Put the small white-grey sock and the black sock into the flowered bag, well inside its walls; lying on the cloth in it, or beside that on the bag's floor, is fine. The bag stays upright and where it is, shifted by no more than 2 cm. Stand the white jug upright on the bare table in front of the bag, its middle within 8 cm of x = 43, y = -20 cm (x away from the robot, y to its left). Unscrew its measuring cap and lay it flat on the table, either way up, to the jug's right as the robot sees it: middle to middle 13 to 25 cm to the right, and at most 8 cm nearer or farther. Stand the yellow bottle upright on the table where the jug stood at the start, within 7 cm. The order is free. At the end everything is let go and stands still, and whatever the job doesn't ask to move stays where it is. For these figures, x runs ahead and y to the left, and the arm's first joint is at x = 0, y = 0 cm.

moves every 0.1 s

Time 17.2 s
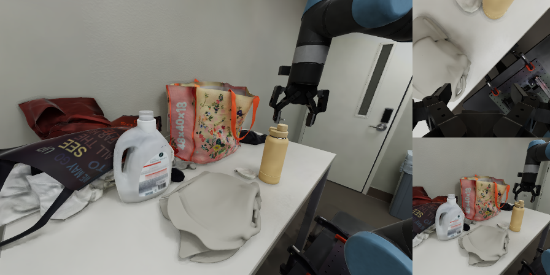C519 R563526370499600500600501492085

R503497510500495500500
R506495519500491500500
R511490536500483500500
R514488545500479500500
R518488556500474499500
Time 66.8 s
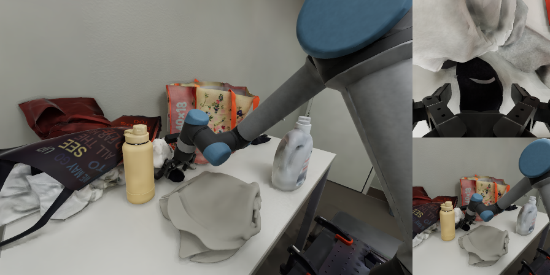C519 R471596409471591529571500570085

R497504503
R499498501
R499498501
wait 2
R500499500501500500460
R500498500501500500460
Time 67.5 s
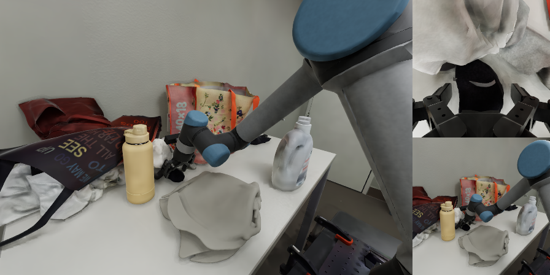C519 R471597410471591530571500570076

R500498500500500500460
R500498500500500500460
R500499499500500500460
R500498499500500500460
R508494492500500500460
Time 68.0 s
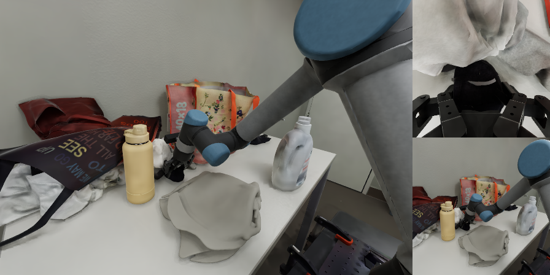C519 R471596410470591530571500570058

R515491486
R518481484
R514473487
R510470492
R507473494
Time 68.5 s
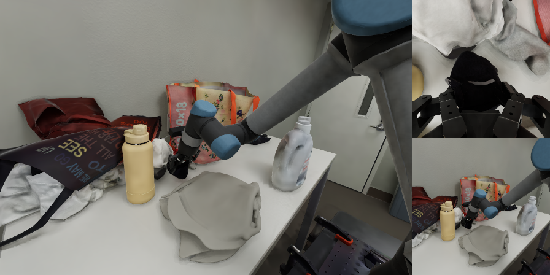C519 R477586404470591530571500570057

R504484497
R502493498
hold
hold
R502487498
R503474498
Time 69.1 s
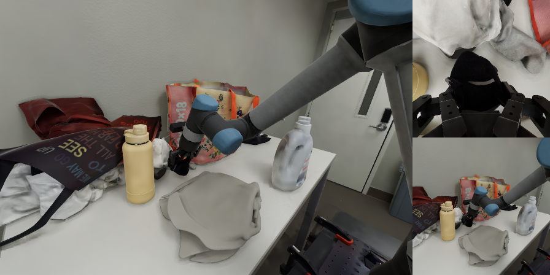C519 R478581403471591530571500570057

R507454502
R511442507
R517434515500500499490
R520433521500501498490
R523434526500501497490
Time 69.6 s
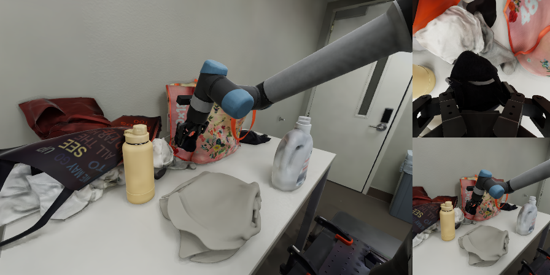C519 R484555408473591530572499570057

R523435528
R524436528501500498490
R523435528501500498490
R523434527501500497490
R522433526
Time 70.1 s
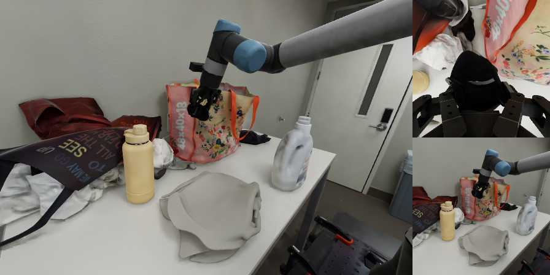C519 R495526421477592530572496569057

R521433525501501498490
R521433524
R522437530501501498490
R523441536500500497490
R523454548
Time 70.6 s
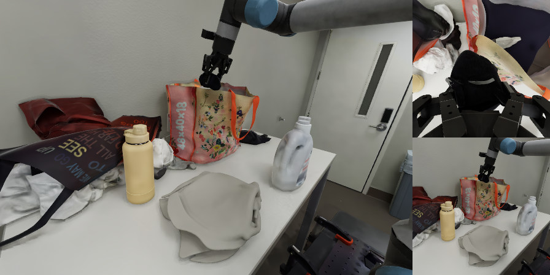C519 R505497434480593531572493569057

R523464556
R523481565500500499490
R522489569
R520502571500501498490
R518507571
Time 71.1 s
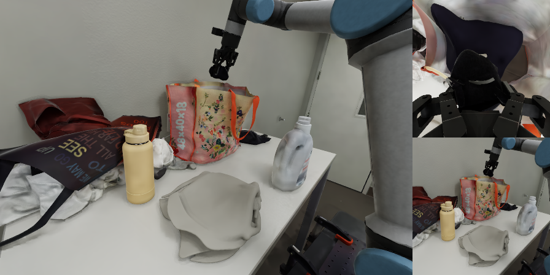C519 R515489464482593532572491568057

R513520568499500498490
R509529566498500498490
R500547553497500498490
R493558542497500498490
R487566531496500498490
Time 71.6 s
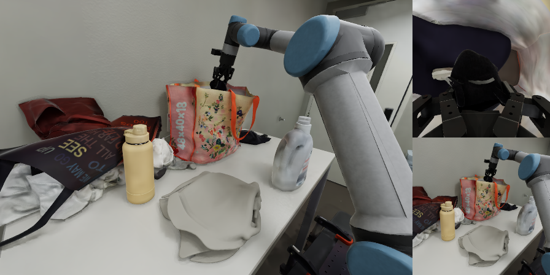C519 R516506488485595529572491569057

R486568528495500497490
R485567524495500497490
R485564521495500497490
R488553515495500498490
R492544510495500498490
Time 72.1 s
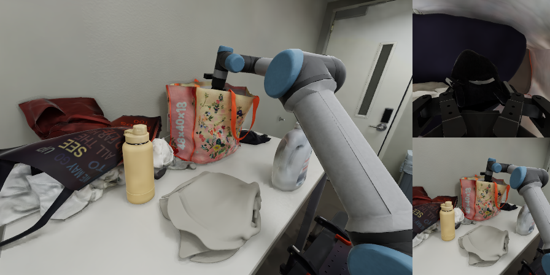C519 R511533498488597521572494569057

R497533504496500498490
R498529502496500497490
R499518500497500498490
R499510500
R499503500
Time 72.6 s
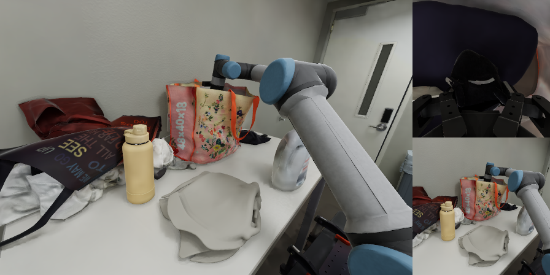C519 R510542498491598517572495570057

R499503500
R499503500
R499503500
hold
hold
R500501500500500500528
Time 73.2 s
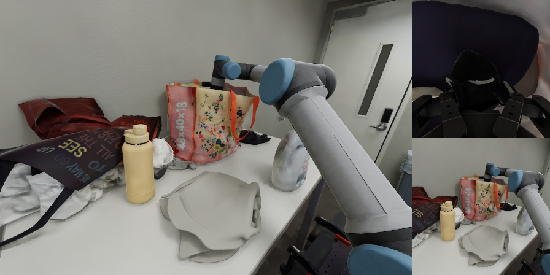C519 R510542498491598517572495570057

R500501500500500500528
R500501500500500500528
R500500500500500500521
R500500500500500500509
hold
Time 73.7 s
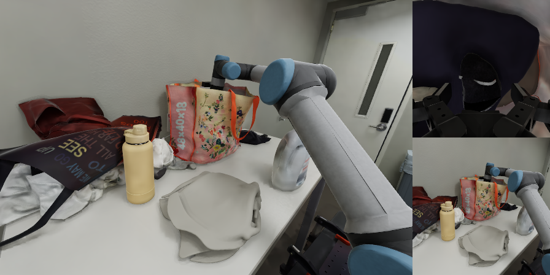C519 R510542498491598516572495570084

hold
hold
R500487501502500501500
R500474501505500503500
R503456497507501504500
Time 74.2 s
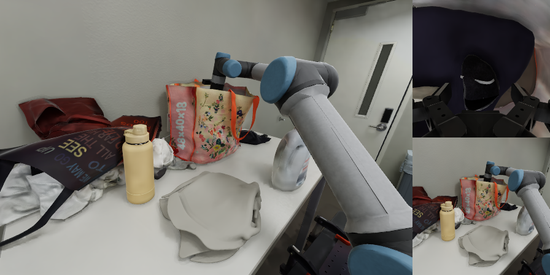C519 R510537498489597520572494569085

R506447492507501504500
R513437485506500503500
R518434480506500503500
R527435472505500502500
R532441467504500502500
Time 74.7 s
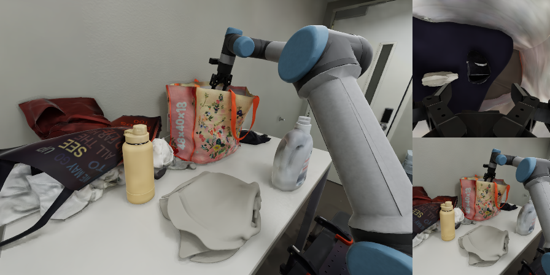C519 R517511490485595528573491568085

R541452461503500502500
R546460457503500502500
R552473453501500500500
R554482452498500499500
R556494452495500497500
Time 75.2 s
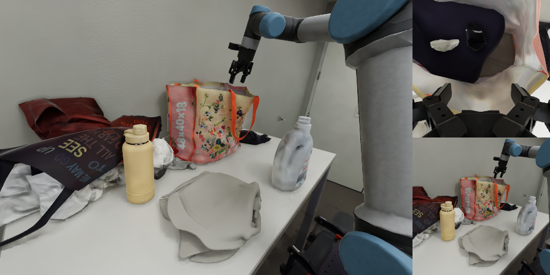C519 R539498470485595528573491568085

R556499452494500497500
R556504452493500496500
R556506452494500497500
R556507452494500496500
R556508451494500496500
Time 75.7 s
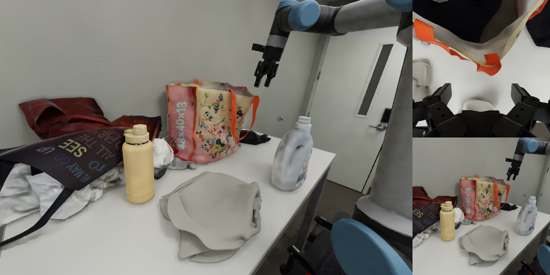C519 R564501448491598518572494569085

R556510451493500496500
R555512451492500496500
R553515450492500496500
R551518450493500496500
R545520454494500497500
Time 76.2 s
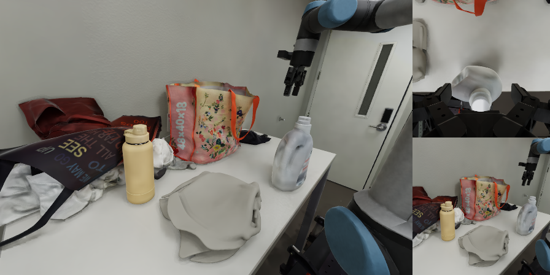C519 R589509426497600506572498569085

R540520459494500497500
R528515470495500497500
R520510479496500498500
R509504490
R504501495
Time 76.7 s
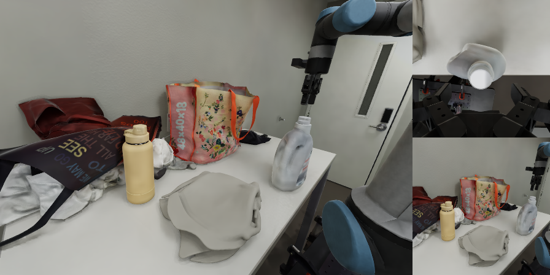C519 R599514416500600500572500569085

R500499498
R500499498
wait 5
R501512499500500500481
R501524498500500500481
R501530498500500500482
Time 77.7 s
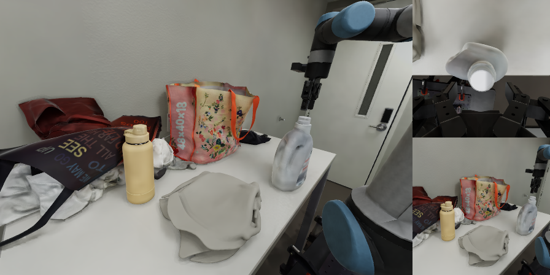C519 R599519415500600499572501569067

R501527499
R501523500
R501521500
R500512501
R500505501
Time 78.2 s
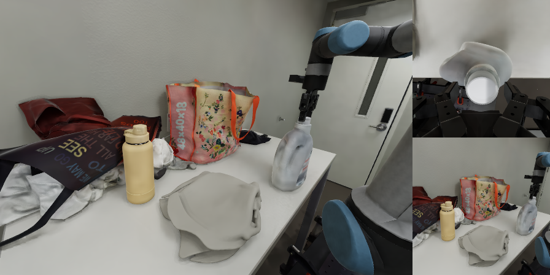C519 R599529414500600499572501569066

hold
hold
hold
R501500500500500500460
R501500500500500500460
R501500500500500500460
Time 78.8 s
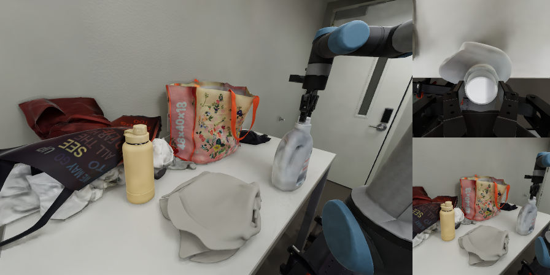C519 R599528415500600500572500569045

R500500500500500500460
R500501500500500500460
R500501500500500500460
R500501500500493500460
R500501500500487500490
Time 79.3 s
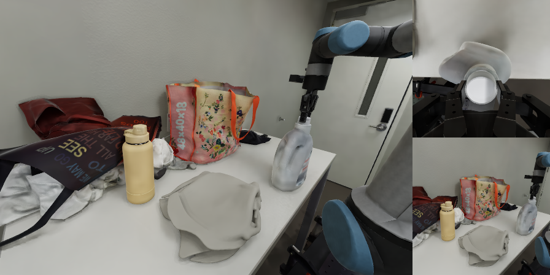C519 R599528415500600500569500573042

R500501500500473500490
R500501499500465500490
R500501499500458500490
R500501499500458500490
R500501500500456500490
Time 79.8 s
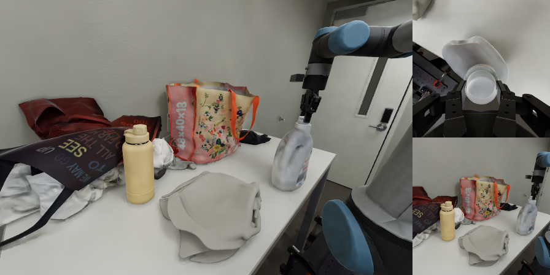C519 R599528415500600500518500598042

R500501499500456500490
R500501499500456500490
R500501499500457500490
R500501500500462500490
R500501499499468500490
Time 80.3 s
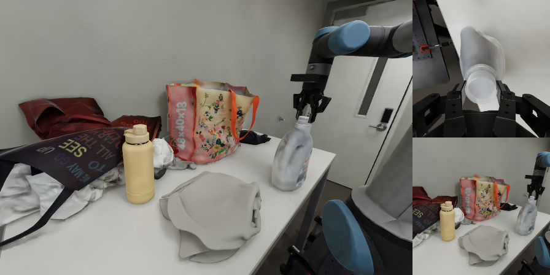C519 R599528415500600500453500588042

R500501499499479500490
R500501499499487500490
R500501500500496500490
hold
R500492500
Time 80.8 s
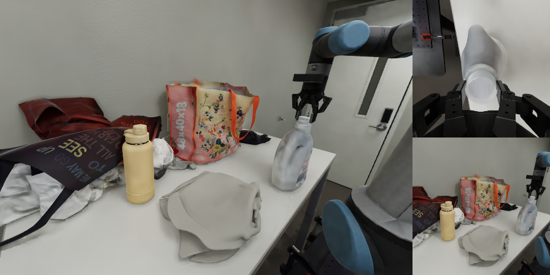C519 R600528415500600500440500580042

R500483499
R500478499
R500480500
R500487500
R500494500
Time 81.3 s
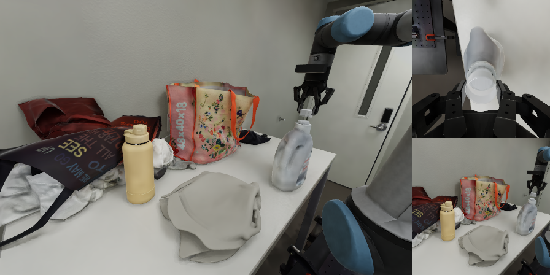C519 R600521415500600500440500580042

hold
hold
R508494508
R517490516
R528493527
R533500531
